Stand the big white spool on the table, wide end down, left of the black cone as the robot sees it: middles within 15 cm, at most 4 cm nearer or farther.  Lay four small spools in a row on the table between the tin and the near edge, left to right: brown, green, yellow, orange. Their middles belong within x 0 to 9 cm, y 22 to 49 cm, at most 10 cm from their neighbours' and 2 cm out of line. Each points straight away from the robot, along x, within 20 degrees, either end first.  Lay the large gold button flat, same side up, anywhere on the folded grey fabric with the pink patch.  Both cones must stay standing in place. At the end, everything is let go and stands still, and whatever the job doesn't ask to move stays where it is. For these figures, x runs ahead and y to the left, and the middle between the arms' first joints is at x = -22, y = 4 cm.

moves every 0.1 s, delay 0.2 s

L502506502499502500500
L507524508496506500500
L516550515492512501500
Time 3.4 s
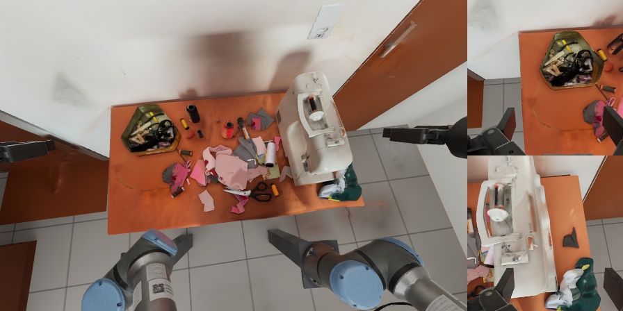C574 R599597298497589546600501504088 L393596288497587549600499508088

L529576519489519501500
L543596517486524502500
L556610509484528504500
L567617497483531506500
L573617481483532507500
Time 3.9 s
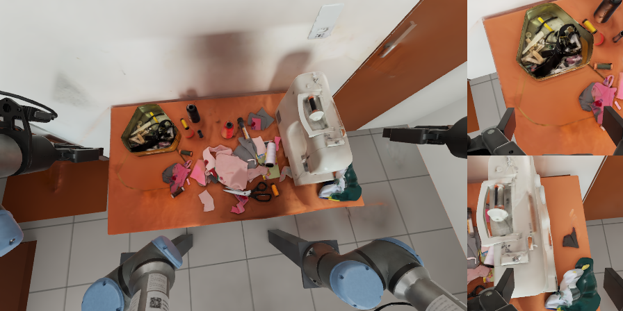C574 R599597298497589546600501504088 L407630294507595532598501478088

L571610466484532508500
L563597455485529508500
L550580452488526508500
L536559457491520507500
L521536470495513505500
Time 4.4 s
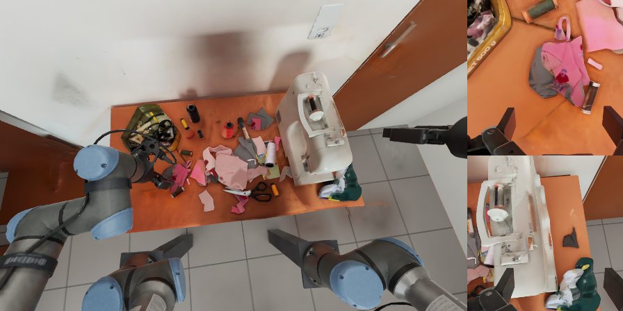C574 R599597298497589546600501504088 L437678280504600505576500435088

L509515486498505502500
L502504497
hold
hold
hold
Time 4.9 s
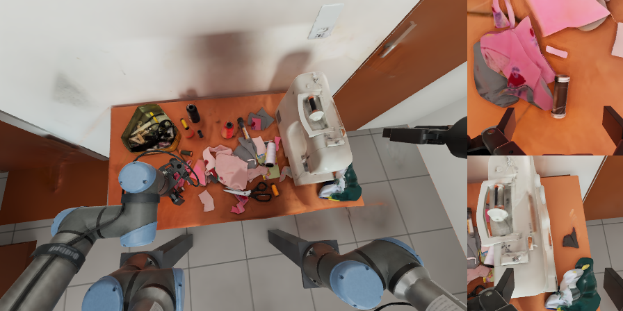C574 R599597298497589546600501504088 L443687272500600500568500427088

hold
L500501499499508500483
L501502499499516500483
L501502499500522500485
L501502500500522500500
L501502499500522500500
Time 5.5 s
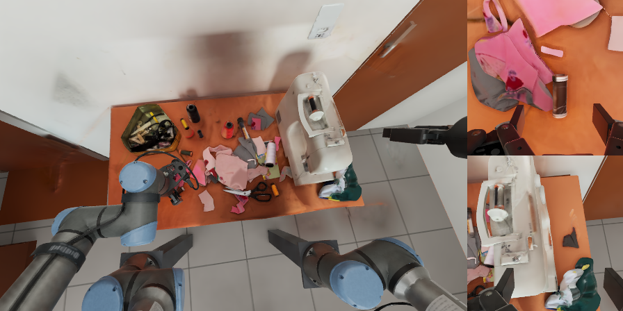C574 R599597298497589546600501504088 L443688272500600500553500415071

L501502499500522500500
L501502499500522500500
L501502499500522500500
L501502499500522500500
L501502498500522500500
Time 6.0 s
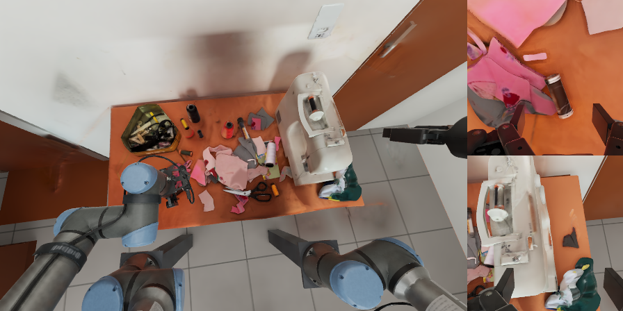C574 R599597298497589546600501504088 L443689272500600500521500402071

L501503498500522500500
L502503499500522500500
L502502499500522500500
L501502499500522500500
L501502498500522500500
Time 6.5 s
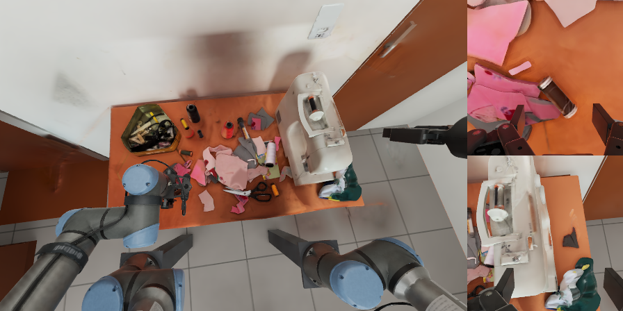C574 R599597298497589546600501504088 L443690271500600500490500401071

L501502499500521500500
L501502499500521500500
L501503499500522500500
L501503498500522500500
L501503499500522500500
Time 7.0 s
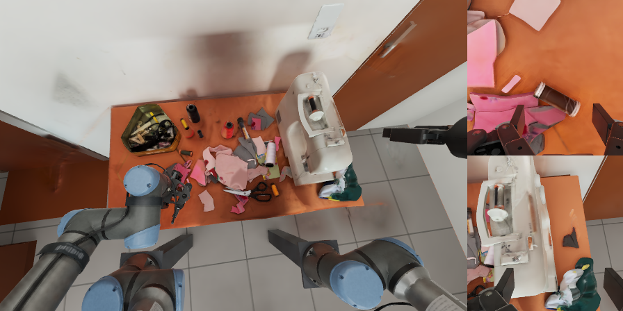C574 R599597298497589546600501504088 L444691271500600500457500410071

L501502499500522500500
L502502499500522500500
L502502498500522500500
L501502499500522500500
L501508499500514500500
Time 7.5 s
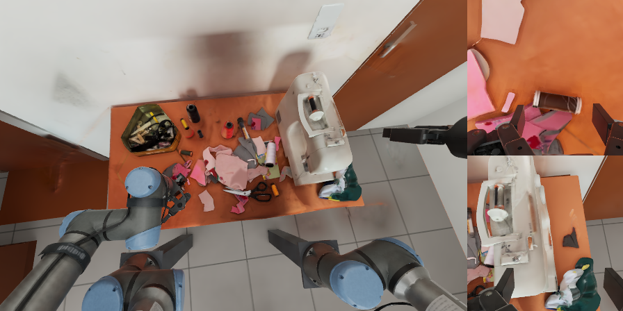C574 R599597298497589546600501504088 L444692270500600500429500430071

L500513500500506500500
L500517499
L500516500
L500514500
L500511500
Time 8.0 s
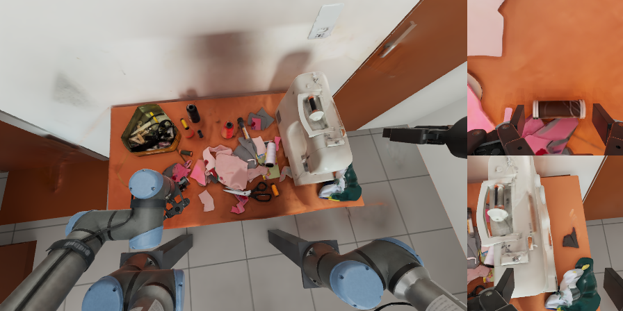C574 R599597298497589546600501504088 L444697270500600500421500439071

L500508500
L500504500
hold
L500499500500500500460
L500499500500500500460
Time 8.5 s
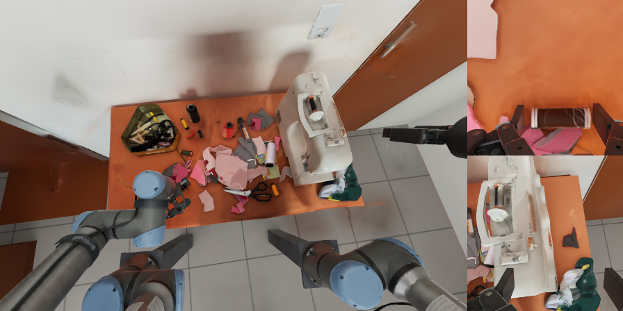C574 R599597298497589546600501504088 L444700270500600500421500439071

L500498500500500500460
L500498500500500500460
L500498500500500500460
L500498501500500500460
L500493501
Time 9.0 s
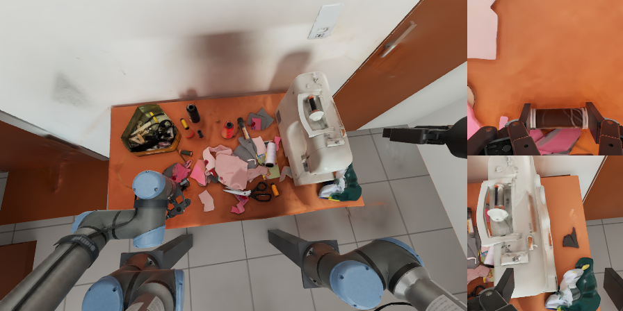C574 R599597298497589546600501504088 L444700270500600500421500439058

L500487501
L500483501
L500483501
L500486501
L500486500
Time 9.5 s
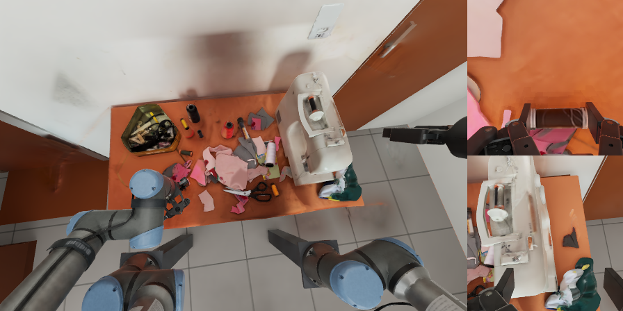C574 R599597298497589546600501504088 L444695270500600500421500439058

L500485500
L500483501
L500483501
L500486501
L500492500
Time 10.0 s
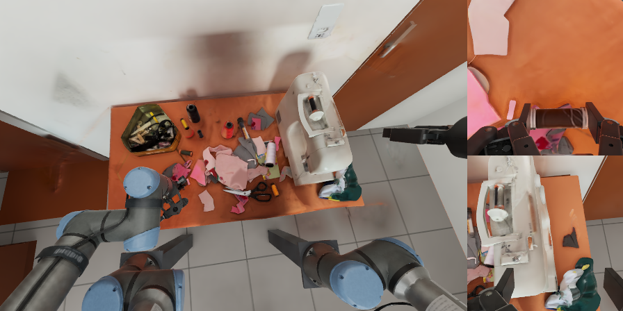C574 R599597298497589546600501504088 L444688270500600500421500439058

L500497501
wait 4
L496500500500498500490
L484502501500492500490
L466504501500483500490
L451506499500475500490
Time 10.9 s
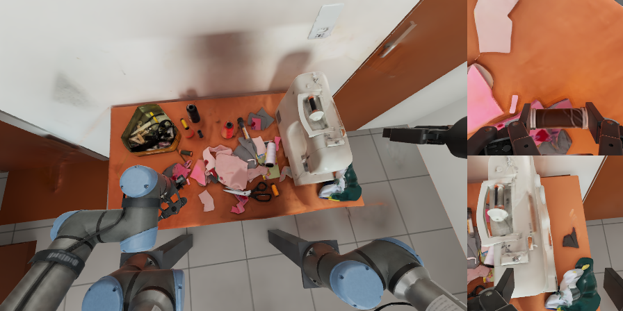C574 R599597298497589546600501504088 L443686270500600500423500437057

L440507495500469500490
L436508490500465500490
L435509485500463500490
L439509481501463500490
L446509478501466500490
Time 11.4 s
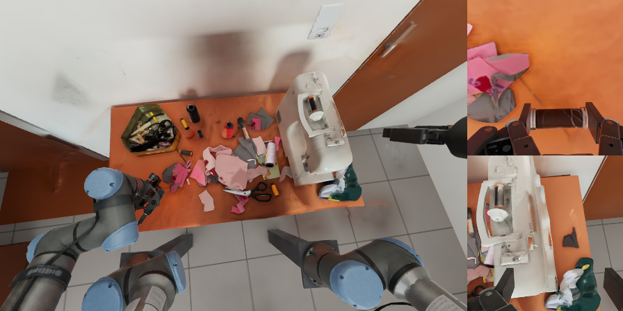C574 R599597298497589546600501504088 L417689267500600499461499408057

L455508478501470500490
L467507481500477500490
L480504488500485500490
L492502494500494500490
L498500498
